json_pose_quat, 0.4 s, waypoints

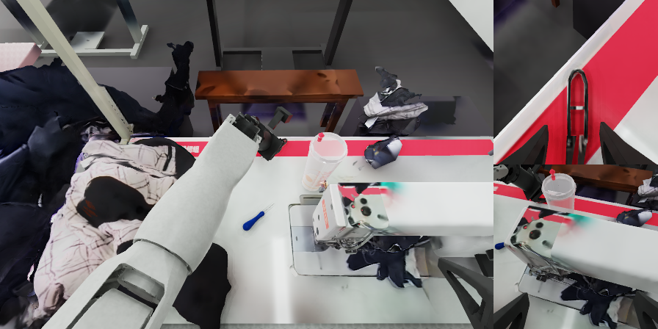R 362 -246 295, 75 21 -63, 27 -96 0, 89. L 727 -13 23, 39 -42 -82, -73 -68 0, 44. Camera 305 46 621, 51 3 -86, 3 -100 -2
{"right": {"position": [0.362, -0.246, 0.295], "rotation": [0.057, -0.895, -0.125, -0.424], "gripper": 0.089}, "left": {"position": [0.727, -0.013, 0.023], "rotation": [0.120, 0.876, -0.380, 0.273], "gripper": 0.044}}

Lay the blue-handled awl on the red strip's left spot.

{"right": {"rotation": [0.058, -0.896, -0.124, -0.423]}, "left": {"position": [0.685, 0.005, 0.069], "rotation": [0.124, 0.874, -0.386, 0.269], "gripper": 0.045}}
